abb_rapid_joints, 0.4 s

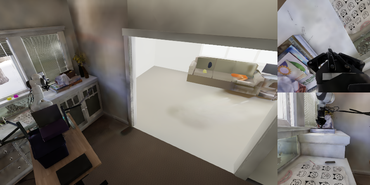R joints -23 14 8 -100 -2 114 8, 604 -169 279, -1 0 -100, 38 93 0, 2. Camera -2008 -5 1477, 63 -58 -52, -68 -73 0
MoveAbsJ [-23.0,14.1,8.0,-99.7,-2.1,113.5,8.5], vmax, fine, tool0;
g_MoveTo 2.0;

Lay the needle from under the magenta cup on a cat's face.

MoveAbsJ [-17.0,3.1,10.9,-114.9,-0.9,117.9,17.3], vmax, fine, tool0;
g_MoveTo 0.0;
